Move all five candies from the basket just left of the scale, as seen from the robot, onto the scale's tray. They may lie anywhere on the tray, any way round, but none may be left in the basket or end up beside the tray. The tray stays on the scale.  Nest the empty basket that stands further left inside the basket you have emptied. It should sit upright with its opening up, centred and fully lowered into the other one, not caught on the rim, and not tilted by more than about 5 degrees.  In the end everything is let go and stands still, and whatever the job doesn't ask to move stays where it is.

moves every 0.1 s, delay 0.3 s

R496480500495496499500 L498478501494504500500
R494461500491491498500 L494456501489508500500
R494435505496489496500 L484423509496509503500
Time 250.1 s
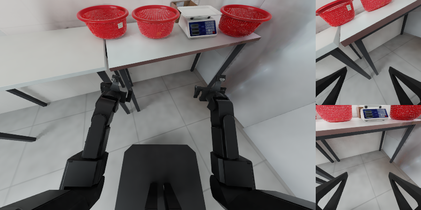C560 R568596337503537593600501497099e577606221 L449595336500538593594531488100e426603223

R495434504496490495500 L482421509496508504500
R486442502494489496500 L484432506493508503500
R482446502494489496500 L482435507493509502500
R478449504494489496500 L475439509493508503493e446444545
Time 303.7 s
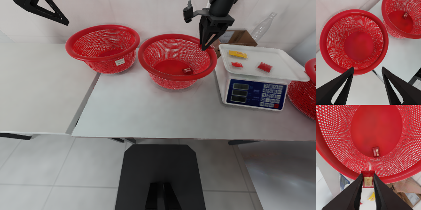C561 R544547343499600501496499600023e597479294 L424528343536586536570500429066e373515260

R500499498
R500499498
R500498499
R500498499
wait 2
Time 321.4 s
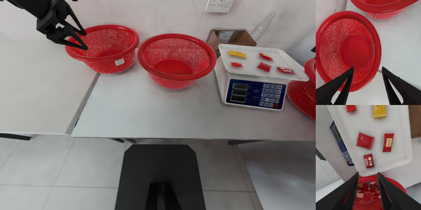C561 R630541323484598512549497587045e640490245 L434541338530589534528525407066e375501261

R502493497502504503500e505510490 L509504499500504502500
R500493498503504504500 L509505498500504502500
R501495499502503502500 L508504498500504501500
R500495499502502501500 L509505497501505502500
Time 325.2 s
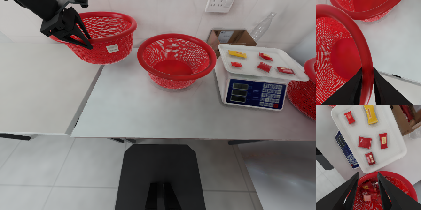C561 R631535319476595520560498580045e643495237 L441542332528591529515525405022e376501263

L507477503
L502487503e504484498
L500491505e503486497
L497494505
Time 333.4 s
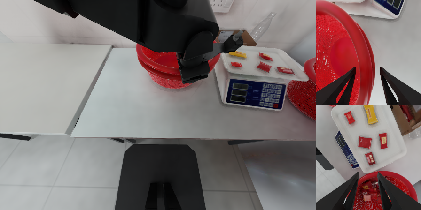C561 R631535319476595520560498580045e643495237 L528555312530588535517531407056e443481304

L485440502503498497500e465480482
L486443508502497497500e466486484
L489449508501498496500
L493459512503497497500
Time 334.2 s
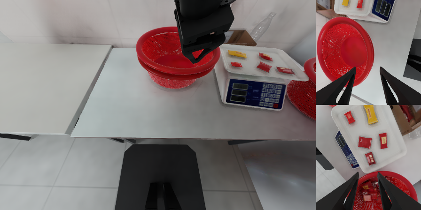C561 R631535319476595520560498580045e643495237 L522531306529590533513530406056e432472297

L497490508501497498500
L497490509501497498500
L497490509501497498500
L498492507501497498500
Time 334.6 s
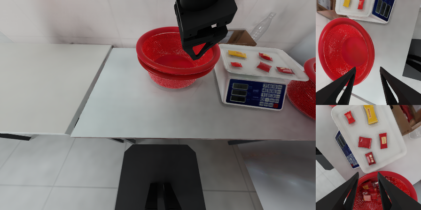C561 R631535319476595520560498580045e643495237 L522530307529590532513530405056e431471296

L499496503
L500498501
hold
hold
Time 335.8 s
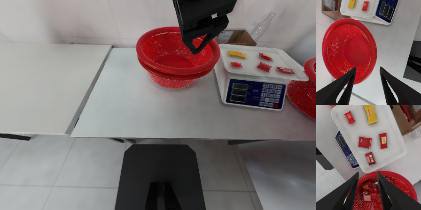C561 R631535319476595520560498580045e643495237 L521527309530589534516531406056e430471295

hold
hold
hold
hold
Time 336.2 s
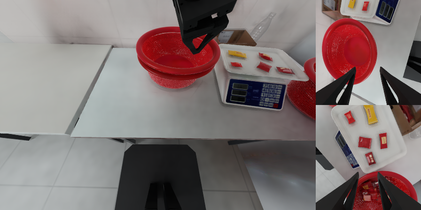C561 R631535319476595520560498580045e643495237 L521527309530589534516531406056e430471295

done
